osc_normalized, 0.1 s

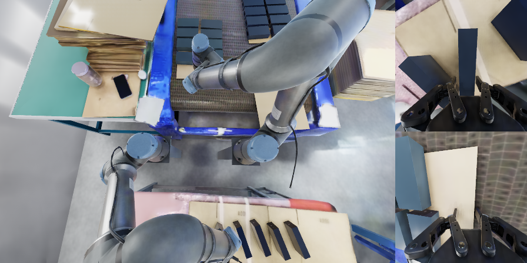R 506 25 142, 18 0 -98, -98 -1 -18, 50. L -544 -83 51, 0 0 -100, -41 -91 0, 54. Camera -57 19 911, 22 1 -98, 3 -100 0

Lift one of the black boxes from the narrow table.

[0.000, 0.000, 0.000, 0.000, 0.000, 0.000, -0.15, 0.000, -0.001, -0.002, 0.006, -0.004, 0.002, 0.69]
